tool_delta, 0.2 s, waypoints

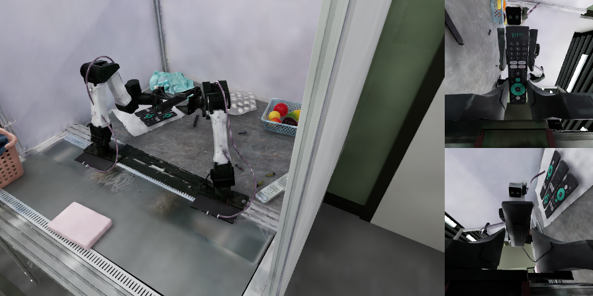R -217 743 1273, -82 7 56, 2 100 -10, 61. L -259 741 1248, 100 -2 -5, -1 -99 10, 44. Camera 902, 0 64 77, 100 0 0

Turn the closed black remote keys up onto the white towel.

R500500500500500500501 L500500500500500500456
